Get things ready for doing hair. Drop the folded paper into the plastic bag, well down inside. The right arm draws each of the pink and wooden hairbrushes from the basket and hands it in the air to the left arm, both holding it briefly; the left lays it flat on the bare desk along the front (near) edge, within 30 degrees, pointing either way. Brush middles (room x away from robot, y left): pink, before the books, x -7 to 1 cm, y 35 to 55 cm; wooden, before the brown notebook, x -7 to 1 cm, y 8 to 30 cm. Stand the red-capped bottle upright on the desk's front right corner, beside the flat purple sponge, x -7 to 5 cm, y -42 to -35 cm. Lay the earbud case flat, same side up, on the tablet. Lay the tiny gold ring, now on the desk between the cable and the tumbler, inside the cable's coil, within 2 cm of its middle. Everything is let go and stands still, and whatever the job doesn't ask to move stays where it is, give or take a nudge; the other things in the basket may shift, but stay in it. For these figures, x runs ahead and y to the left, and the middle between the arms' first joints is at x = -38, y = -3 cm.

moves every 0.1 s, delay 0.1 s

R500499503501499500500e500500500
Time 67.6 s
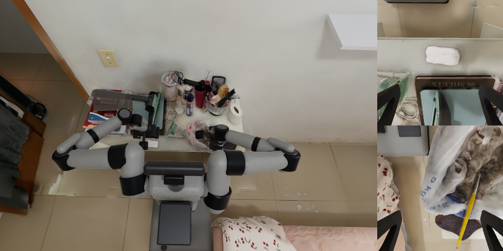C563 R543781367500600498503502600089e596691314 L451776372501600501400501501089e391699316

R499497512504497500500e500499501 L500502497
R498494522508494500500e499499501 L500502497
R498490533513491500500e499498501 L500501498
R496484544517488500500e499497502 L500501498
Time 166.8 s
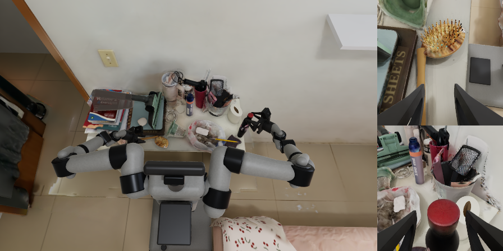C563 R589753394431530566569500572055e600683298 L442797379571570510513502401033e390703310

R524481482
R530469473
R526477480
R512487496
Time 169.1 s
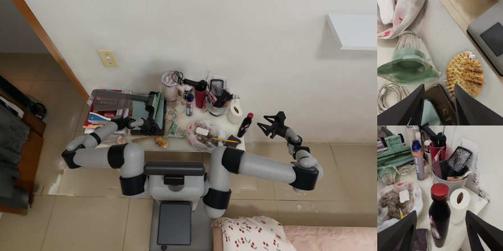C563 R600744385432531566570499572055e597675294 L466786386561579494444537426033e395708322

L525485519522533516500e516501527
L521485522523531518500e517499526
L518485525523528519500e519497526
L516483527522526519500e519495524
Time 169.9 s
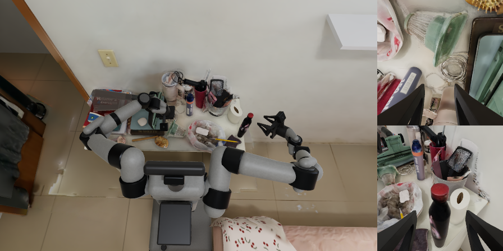C563 R600744385432531566570499572055e597675294 L480772404516597519401515509033e408705340

L505487517511509510500e510495509
L503492510506505506500e507497506
L500498505502501503500e503499503
L498501502
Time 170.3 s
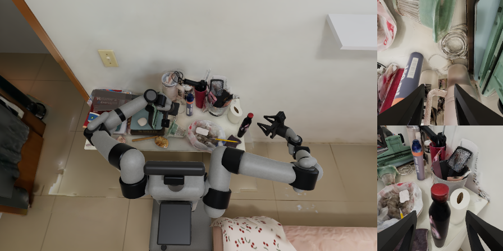C563 R600744385432531566570499572055e597675294 L483767409509595530402503521033e412703343

L498502501
L498501501
L499501501
L499501501
hold
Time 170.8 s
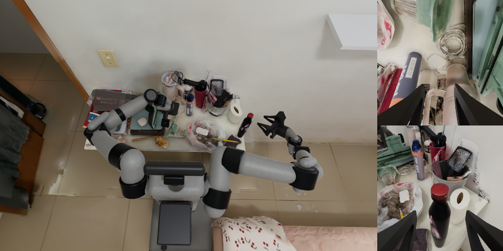C563 R600744385432531566570499572055e597675294 L482767410508595530402502521033e412703343

hold
hold
L499503504e501501501
L500510512502499499500e504505503
L500518523504498497500e508509506
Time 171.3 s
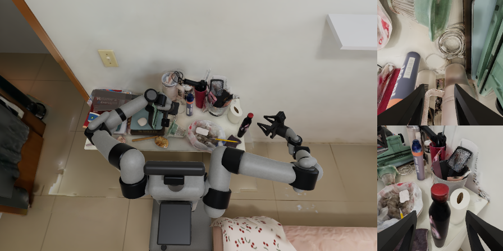C563 R600744385432531566570499572055e597675294 L482768412506595531402500520033e413704344

L502527531505497496500e513514509
L501536535506497496500e517518511
L503541534506499496500e520520511
L503542533506501496500e522521511
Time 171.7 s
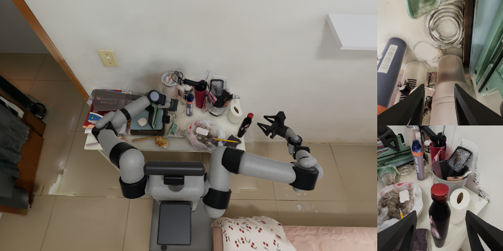C563 R600744385432531566570499572055e597675294 L480779426508591540401501516033e419708347

L503541529506503497500e523520510
L504540522506505498500e523518509
L505537514505506499500e521517507
L506531509503507500500e519514505
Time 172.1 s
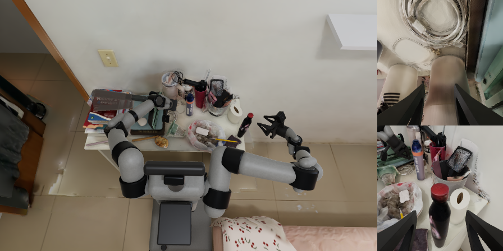C563 R600744385432531566570499572055e597675294 L479795438510587549402501520033e427715351

L506523505502506499500e515511504
L506514501501504499500e509507502
L504507499e503504500
L504503498
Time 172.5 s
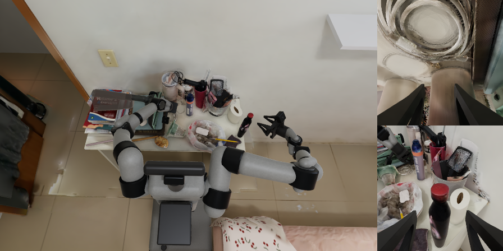C563 R600744385432531566570499572055e597675294 L480802441512585551403498526033e433719353

L503502498
L503501498
L503501498
L502501498
L501502498
hold
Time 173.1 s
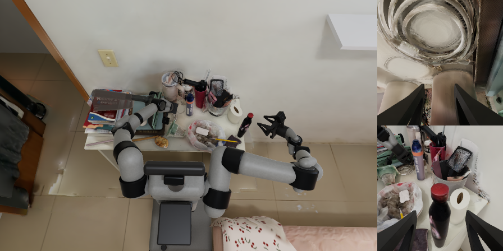C563 R600744385432531566570499572055e597675294 L480803440513585550404499526033e433719353

hold
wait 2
L501503504500500499495
L501506506500500500495
L502508505
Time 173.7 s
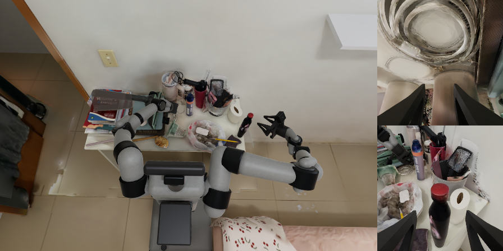C563 R600744385432531566570499572055e597675294 L480804441514585550404500527030e434720353

L504507504
L504506505
L502506505
L503506504
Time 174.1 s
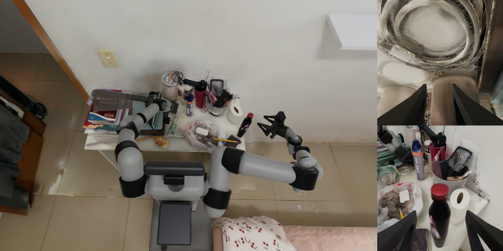C563 R600744385432531566570499572055e597675294 L481807443513586550404499527028e438721354

L502504502
L502502502
L501503503
L501504503
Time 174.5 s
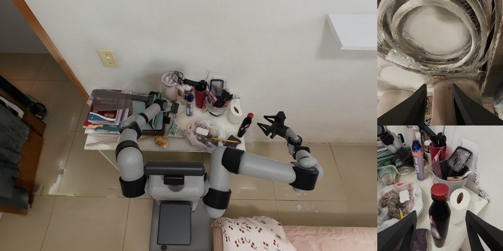C563 R600744385432531566570499572055e597675294 L481808444513586550404499527028e441722355

L502504502
L502504503
L502504504
L502504503
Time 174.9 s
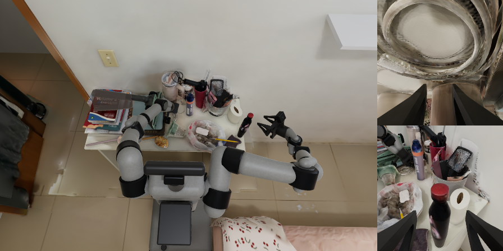C563 R600744385432531566570499572055e597675294 L481810445513586550404499527028e444722355

L503504502
L502504502
L502503501e511494503
L501502501e511493503
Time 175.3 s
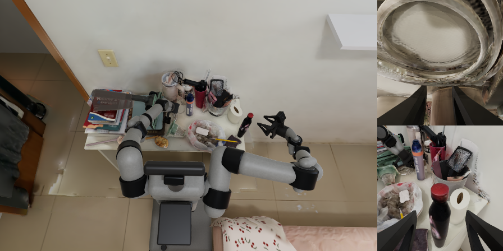C563 R600744385432531566570499572055e597675294 L482812445514586550404500527028e447723356

L501502501
L501502501
L501504500
L500504499
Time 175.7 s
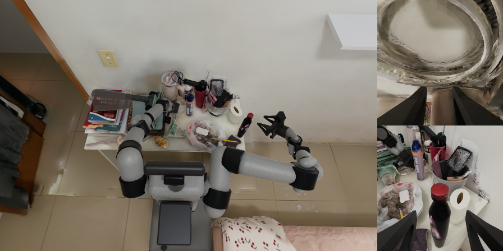C563 R600744385432531566570499572055e597675294 L482812446513585550404499527028e450721357

L500503498
L500503498
L500503499e505498501
L500503499e505498501
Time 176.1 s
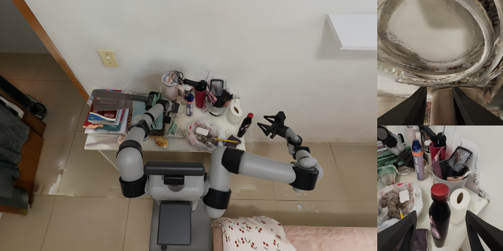C563 R600744385432531566570499572055e597675294 L482812446514585550404500527028e451721357

L500500500
L500500500
hold
hold
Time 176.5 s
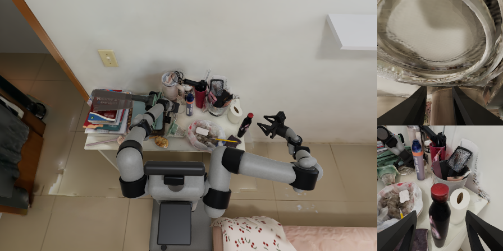C563 R600744385432531566570499572055e597675294 L482812447514585550404499527028e452720357

hold
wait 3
L500501500500500500495
L500501499500500500495
L501500499500500499495
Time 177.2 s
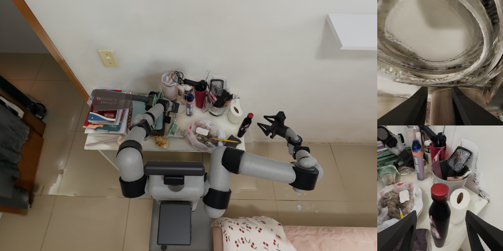C563 R600744385432531566570499572055e597675294 L482812447513585550404499527026e452720357

L501501499500500500495
L501501499500500500495
L502501499500500500495
L502501499500501500495
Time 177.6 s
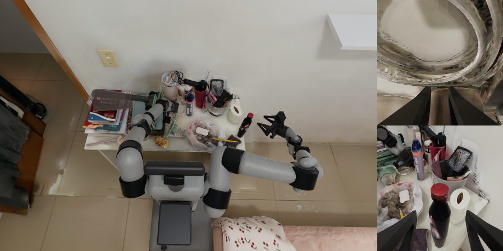C563 R600744385432531566570499572055e597675294 L481812447513585551404500526018e452720357

L501501499499500500495
L501501499499500500495
L503501499500500499495
hold
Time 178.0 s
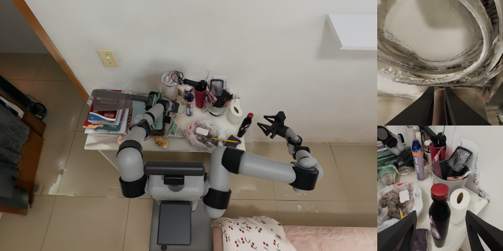C563 R600744385432531566570499572055e597675294 L482812447513585551404499526011e452720357

L498501499
L497501499
L497501500e503498501
L497500500e503498501
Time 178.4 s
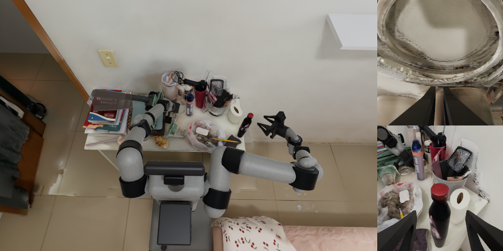C563 R600744385432531566570499572055e597675294 L483812446515585551404501527008e452720357

L496498500
L497495500
L495493500
L494490501
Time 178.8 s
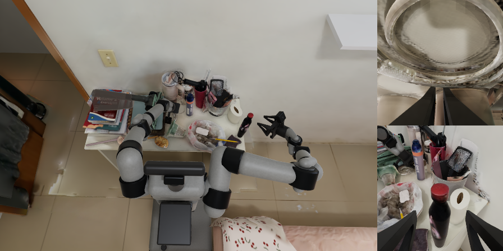C563 R600744385432531566570499572055e597675294 L483812446515585550404502527008e451720357

L493487499
L492483498
L493483501501500501500
L491484501498500502500
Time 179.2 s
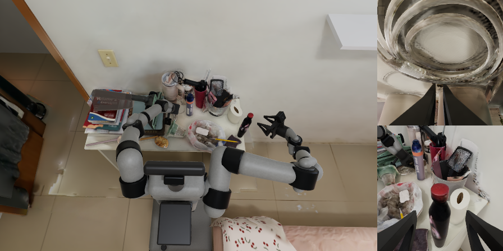C563 R600744385432531566570499572055e597675294 L483810442516586549404502527008e444718356

L494484497494500502500
L496483495493499502500
L497483498495499501500
L498487502
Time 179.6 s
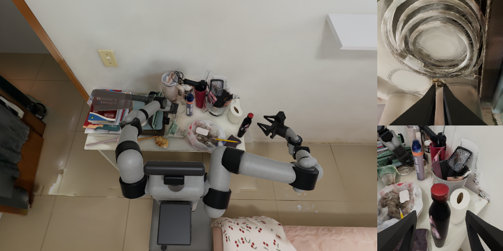C563 R600744385432531566570499572055e597675294 L481807438514591539404503527008e443715356

L497491505
L499493505
L499493505
L499493505
L499493506
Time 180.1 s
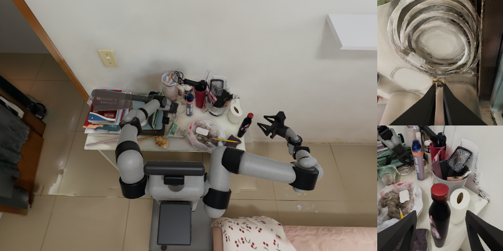C563 R600744385432531566570499572055e597675294 L481806438514591538404503527008e443714356

L499494505
L500497503
L499499501
L500499500
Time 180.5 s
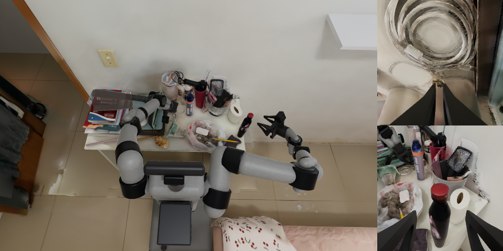C563 R600744385432531566570499572055e597675294 L480804439513591539404502527008e443713356

hold
hold
hold
hold
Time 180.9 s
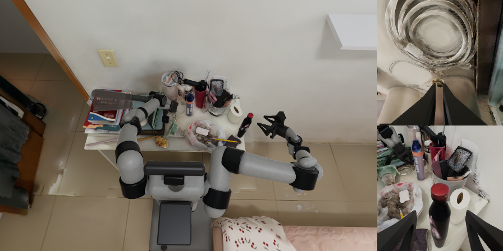C563 R600744385432531566570499572055e597675294 L480804439513591539404502527008e443713357

L499503495495499501500
L498505489491499502500
L500505486489499503500
L503502492494500501500
L502503493495500501500
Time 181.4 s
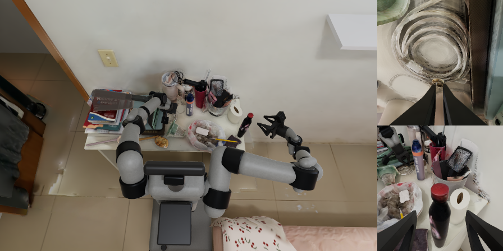C563 R600744385432531566570499572055e597675294 L479806435509595529403502525008e447712357

L498506489492499502500
L499508486490499502500
L505506490494500500500
L507510491497501499500
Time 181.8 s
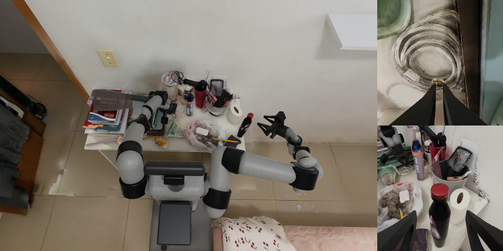C563 R600744385432531566570499572055e597675294 L477806432505598521403501522008e452712358

L502515490497501500500
L501513491
L502510493
L503508494
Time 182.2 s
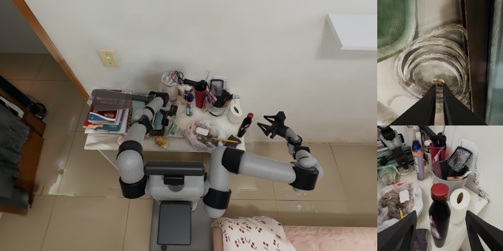C563 R600744385432531566570499572055e597675294 L478810430505598519403500523008e453713358

L503507495
L502505496
L502503497499500499509
L501503498499500499509
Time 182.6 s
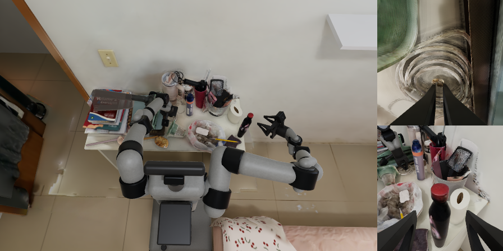C563 R600744385432531566570499572055e597675294 L478811429505598518403501523009e454714358

L501503498499500499506
L502503497
L502502497
hold
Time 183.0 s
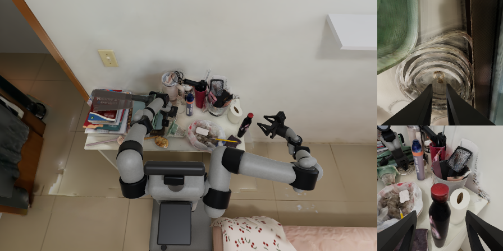C563 R600744385432531566570499572055e597675294 L478811429506598518403501523015e454714358

L500495500
L500489501
L498484502
L497481504
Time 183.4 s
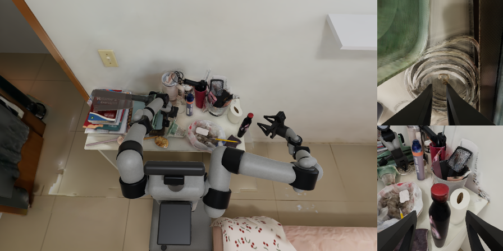C563 R600744385432531566570499572055e597675294 L479811428508598516403504523015e453714358

L496482503
L495483502
L496488503
L497487503501500502525
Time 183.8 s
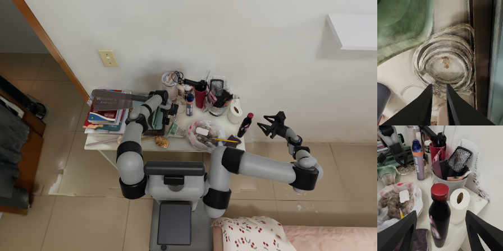C563 R600744385432531566570499572055e597675294 L480804428508598516403504523015e449710358

L498486501501500502525
L499482501501500501514
L497482502
L496483502
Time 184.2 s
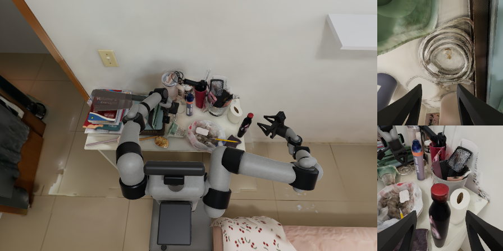C563 R600744385432531566570499572055e597675294 L481800428508598517403504523039e447707358

L497484501
L498489501
L497495501
L496499500
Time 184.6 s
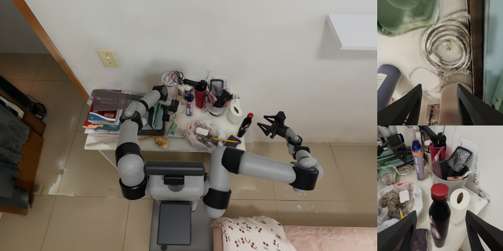C563 R600744385432531566570499572055e597675294 L481794429508598517403504523039e445704358

L497499500
L498499500
L498499500
L498499500
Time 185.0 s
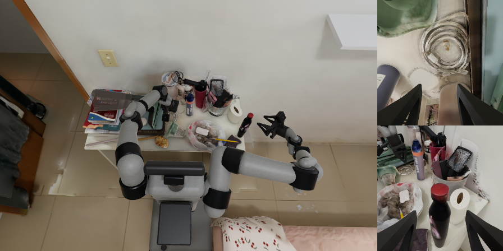C563 R600744385432531566570499572055e597675294 L480794429507598517403503523039e445704358

L498499501
hold
hold
hold
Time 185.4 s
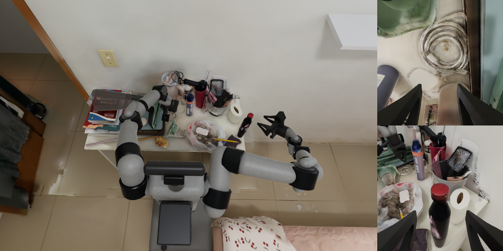C563 R600744385432531566570499572055e597675294 L480794429507598517403503523039e445704358

hold
hold
hold
hold
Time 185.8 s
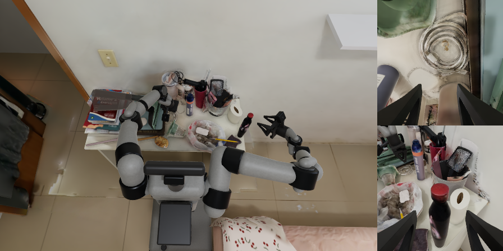C563 R600744385432531566570499572055e597675294 L480794429507598517403503523039e445704358

hold
hold
hold
hold
